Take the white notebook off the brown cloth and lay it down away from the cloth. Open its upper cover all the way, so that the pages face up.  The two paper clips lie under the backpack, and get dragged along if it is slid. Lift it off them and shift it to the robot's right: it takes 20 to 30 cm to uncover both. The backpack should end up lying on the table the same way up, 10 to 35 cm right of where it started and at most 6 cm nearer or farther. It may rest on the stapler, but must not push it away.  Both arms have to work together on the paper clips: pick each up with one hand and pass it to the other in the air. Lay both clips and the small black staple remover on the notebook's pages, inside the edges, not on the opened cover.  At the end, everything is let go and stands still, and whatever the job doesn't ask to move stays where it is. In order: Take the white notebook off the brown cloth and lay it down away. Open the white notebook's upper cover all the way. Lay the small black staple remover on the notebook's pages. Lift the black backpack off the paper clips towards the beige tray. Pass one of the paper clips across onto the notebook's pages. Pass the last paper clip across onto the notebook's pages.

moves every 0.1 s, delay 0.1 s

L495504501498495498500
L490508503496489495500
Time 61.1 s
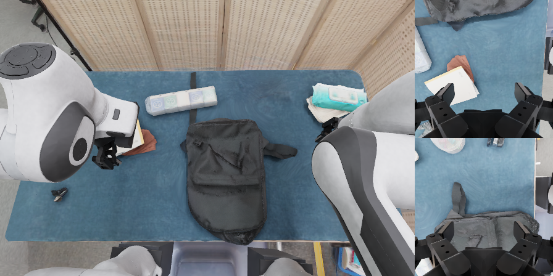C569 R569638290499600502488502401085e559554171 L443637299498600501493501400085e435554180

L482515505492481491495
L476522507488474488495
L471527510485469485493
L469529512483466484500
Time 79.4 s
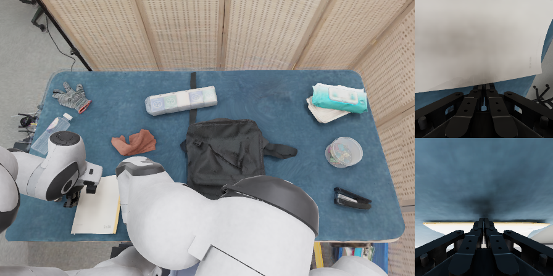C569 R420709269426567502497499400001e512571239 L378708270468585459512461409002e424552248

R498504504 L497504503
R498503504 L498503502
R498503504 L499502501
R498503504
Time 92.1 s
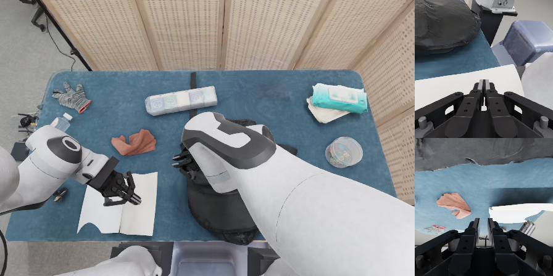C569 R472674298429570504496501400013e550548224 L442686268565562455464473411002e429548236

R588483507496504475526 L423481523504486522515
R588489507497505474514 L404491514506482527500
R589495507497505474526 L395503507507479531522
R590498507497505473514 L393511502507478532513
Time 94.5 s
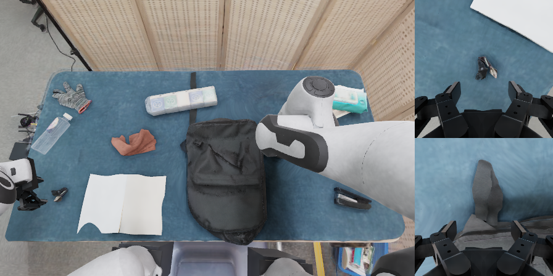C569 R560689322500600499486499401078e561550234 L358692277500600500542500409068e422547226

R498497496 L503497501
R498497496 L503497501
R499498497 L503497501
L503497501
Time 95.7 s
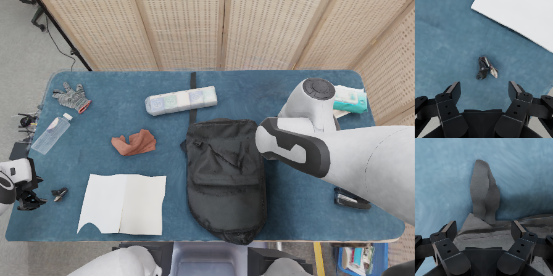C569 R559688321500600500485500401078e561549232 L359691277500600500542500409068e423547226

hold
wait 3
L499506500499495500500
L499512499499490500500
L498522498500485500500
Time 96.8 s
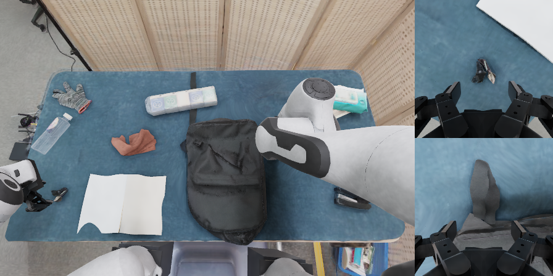C569 R559688321500600500485500401078e561549232 L360696276501600502555501416068e421548229

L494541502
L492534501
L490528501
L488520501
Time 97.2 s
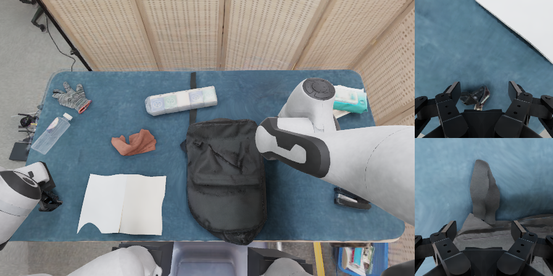C569 R559688321500600500485500401078e561549232 L362705276500600501557501418068e416551239

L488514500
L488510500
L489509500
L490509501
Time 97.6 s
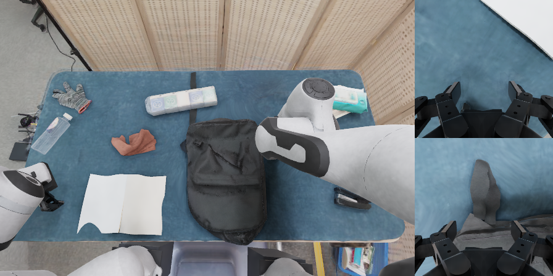C569 R559688321500600500485500401078e561549233 L361707276500600500557500418068e415552242

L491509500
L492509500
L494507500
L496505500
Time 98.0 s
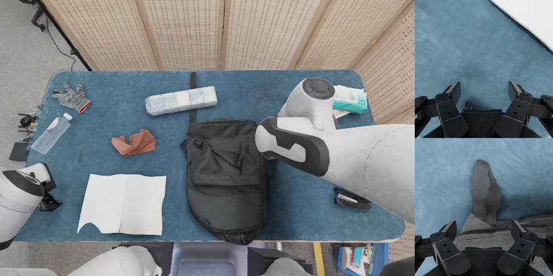C569 R559688321500600500485500401078e561549233 L359709276500600501557501418068e413553243

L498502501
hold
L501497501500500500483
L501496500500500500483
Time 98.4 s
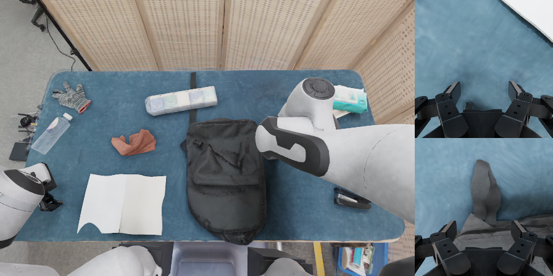C569 R559688321500600500485500401078e561549233 L358710277500600500557500418067e412555245

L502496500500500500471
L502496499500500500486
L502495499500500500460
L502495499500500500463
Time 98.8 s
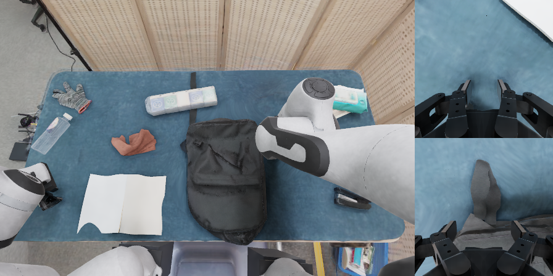C569 R559688321500600500485500401078e561549233 L358710277500600500557500418036e412555245

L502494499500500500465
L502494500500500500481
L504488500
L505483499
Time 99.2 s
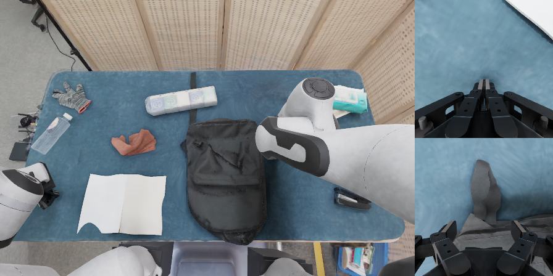C569 R559688321500600500485500401078e561549233 L357709277499600500557501418001e413554244

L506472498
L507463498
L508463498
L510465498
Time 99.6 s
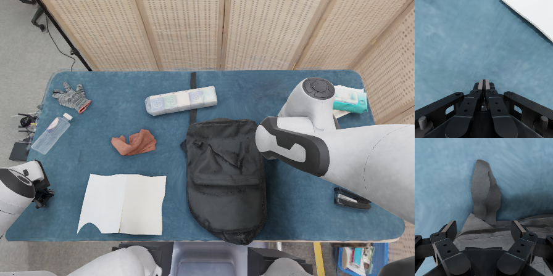C569 R559688321500600500485500401078e561549233 L356703277498600499556500417001e416551239

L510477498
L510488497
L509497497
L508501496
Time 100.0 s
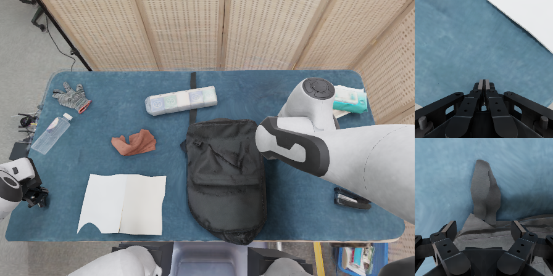C569 R559688321500600500485500401078e561549233 L356696277499600501556502417001e420548231

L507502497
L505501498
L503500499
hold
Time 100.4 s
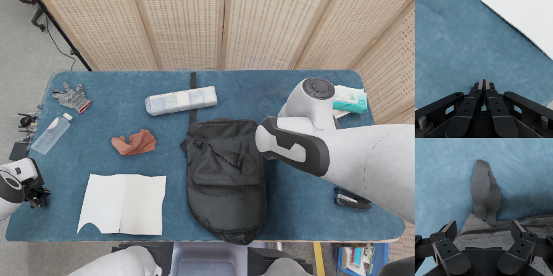C569 R559688321500600500485500401078e561549233 L358696277499600500557500418001e420548231

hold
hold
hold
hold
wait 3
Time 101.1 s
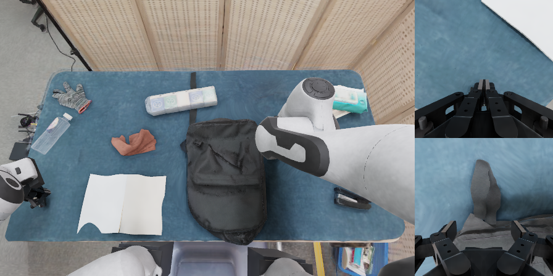C569 R559688321500600500485500401078e561549233 L358696277500600500557500418001e420548231

hold
L495499497500501500515
L490497494500501500515
L485496492500501500532
L481495490500501500519
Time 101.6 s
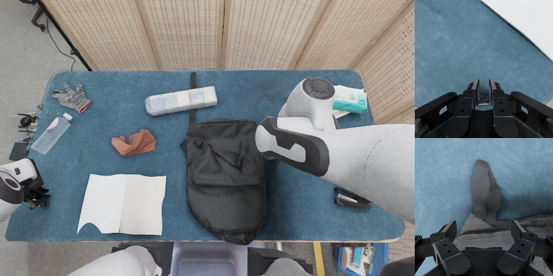C569 R559688321500600500485500401078e561549233 L358696276500600500558500418017e420548230

L478494490500502500533
L476494489500502500520
L475495489500502500532
L476495489500502499519
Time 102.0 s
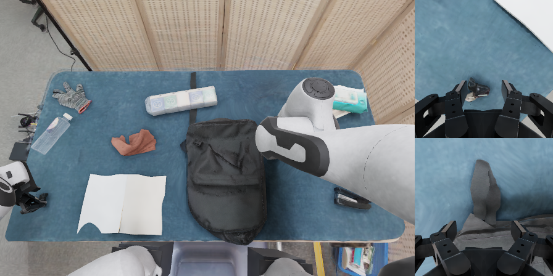C569 R559688321500600500485500401078e561549233 L354694273499600500559500419051e420548229

L481497493500502499514
L486499496
L490500499
L493501500
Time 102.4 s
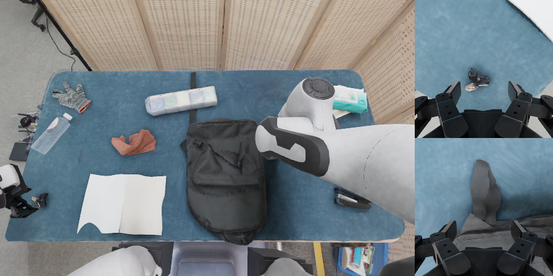C569 R559688321500600500485500401078e561549233 L350693271500600500558500419067e419548228

L493502500
L493502500
L494502500
L495503501
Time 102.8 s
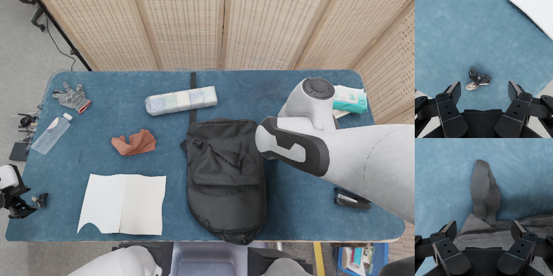C569 R559688321500600500485500401078e561549233 L349693271500600500557500418067e419548228

L497504501
L499504502
L500504501
L500503501
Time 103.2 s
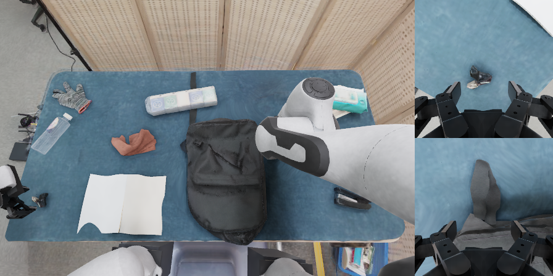C569 R559688321500600500485500401078e561549233 L349693271500600501557500418067e419548229

hold
hold
hold
hold
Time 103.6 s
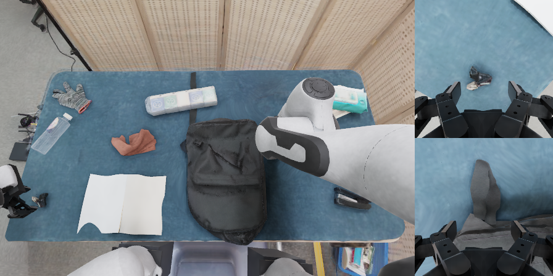C569 R559688321500600500485500401078e561549233 L349694271501600500557499418067e418549230

hold
L497501500500495501500
L495503500500490501500
L490508499500481501508
L485513499500474501508
L483519499499475501510
L483524499499478501500
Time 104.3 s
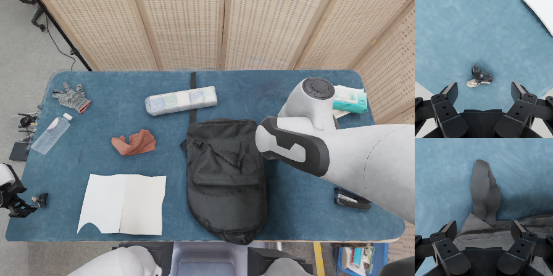C569 R559688321500600500485500401078e561549233 L347694271501600501568500426076e417549231

L487531500498485501500
L492536500498491502500
L495534501498496502500
L496530501
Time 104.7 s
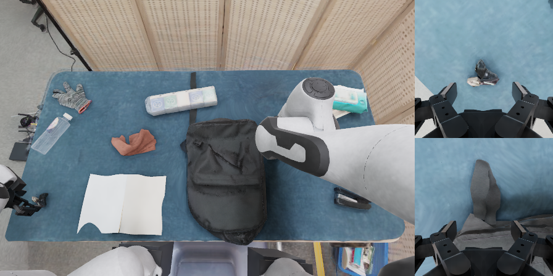C569 R559688321500600500485500401078e561549233 L344701270501600501580500440078e412552239

L496523500
L494517500
L494510500
L495505501
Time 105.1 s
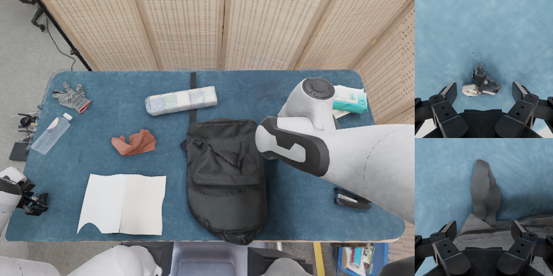C569 R559688321500600500485500401078e561549233 L345710270501600499581499441078e408557246

L495501501501501502460
L496500501501501502460
L496499501501501502460
L497499501500501501460
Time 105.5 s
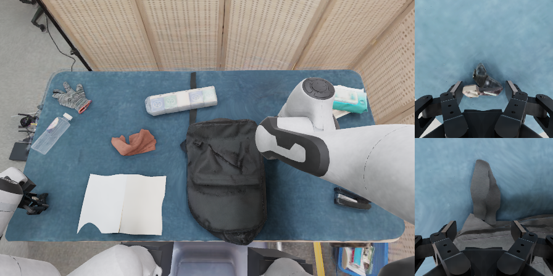C569 R559688321500600500485500401078e561549233 L344711270501600500581499441057e407557247

L498500500500501501460
L499500500500500501460
L499500500500500501460
hold
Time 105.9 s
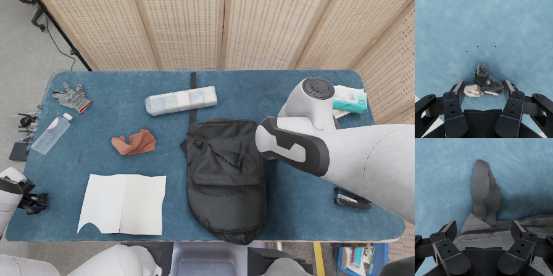C569 R559688321500600500485500401078e561549233 L343710271500600500581500441054e407557247

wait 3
L501493500
L501485500
L501472500
L501459500
L504455501
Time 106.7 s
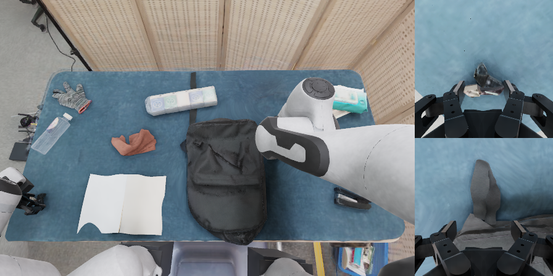C569 R559688321500600500485500401078e561549233 L342710270499600500580501440054e407557246

L508456502
L511467501
L513479498
L513489496
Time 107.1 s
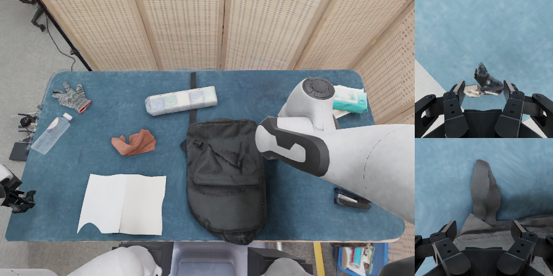C569 R559688321500600500485500401078e561549233 L340700271498600500580502440054e412553240

L513494496499499498490
L511495496498499498490
L510494497
L508493498
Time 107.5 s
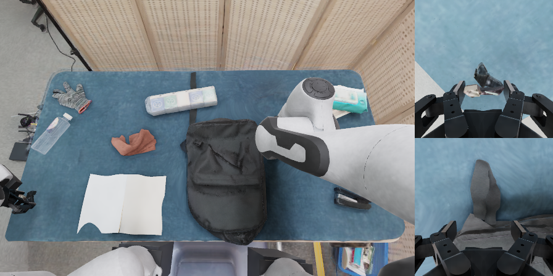C569 R559688321500600500485500401078e561549233 L341698271499600500580501440054e413552238

L506493499
L504495499
L502497499
hold
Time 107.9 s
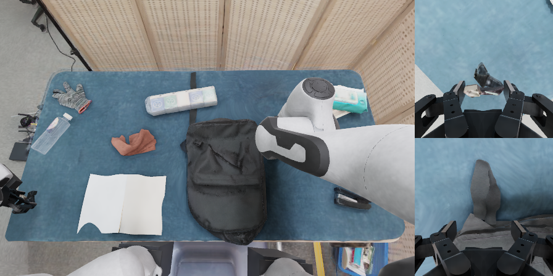C569 R559688321500600500485500401078e561549233 L343697271500600500581500441054e415551236

hold
L498502500
L498502501
L498502501
L498502501
L498502501
L498502501
L498502501
L509502502
L520501504
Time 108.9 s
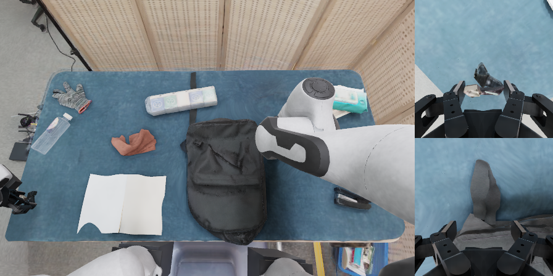C569 R559688321500600500485500401078e561549233 L344696270500600500581500441054e415550235

L541500507
L559498509
L577494512
L588490514505500500490
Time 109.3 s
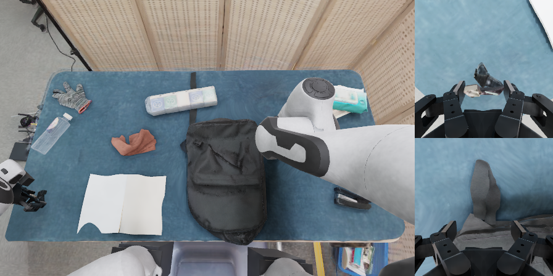C569 R559688321500600500485500401078e561549233 L351698271500600496581497441054e417550235

L594488514506500500490
L595487513506500500490
L588489511506500501490
L581492510506500501490
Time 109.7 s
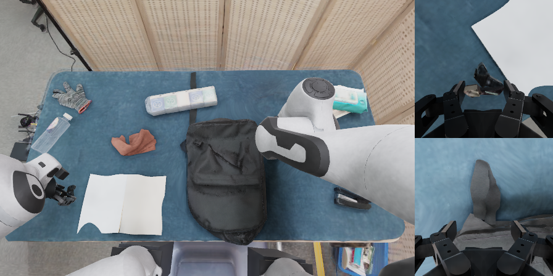C569 R559688321500600500485500401078e561549233 L376697276501600495581496441054e425546225

L562503508505500501490
L546514506504500501490
L525525503503500501490
L512533502
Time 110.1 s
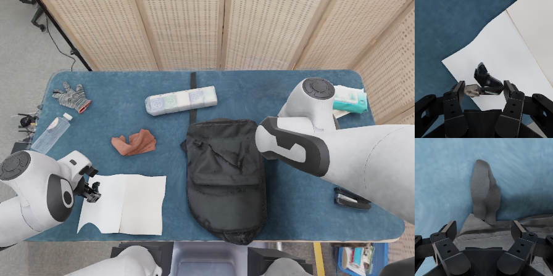C569 R559688321500600500485500401078e561549233 L398698279500600498580499440054e430545219

L503532501
L499530500
L497524500
L495519502
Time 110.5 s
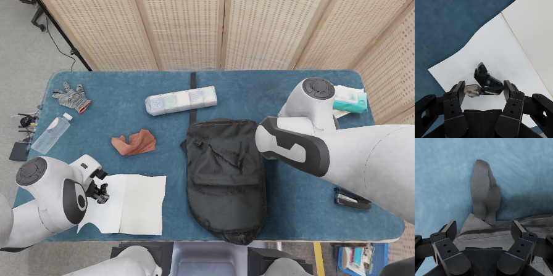C569 R559688321500600500485500401078e561549233 L402705278500600499581499442054e428547229

L494512504
L495508504
L496504504501501501524
L496503504502501501524
